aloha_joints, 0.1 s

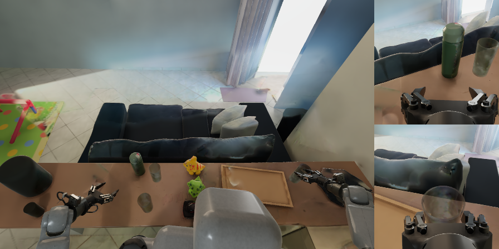R joints 1 -8 -45 72 68 -18 -47, 508 -622 115, 70 28 -66, 37 -93 0, 67. L joints 135 -49 -112 -122 -51 35 48, 290 466 163, 75 -27 -60, -34 -94 0, 89. Camera -48 57 1104, 66 3 -75, 8 -100 3
[2.357, -0.861, -1.960, -2.128, -0.896, 0.609, 0.836, 1.00, 0.010, -0.134, -0.783, 1.261, 1.192, -0.311, -0.826, 0.75]

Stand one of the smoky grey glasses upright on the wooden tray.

[2.357, -0.861, -1.960, -2.128, -0.896, 0.609, 0.836, 1.00, 0.017, -0.135, -0.775, 1.260, 1.191, -0.312, -0.829, 0.29]
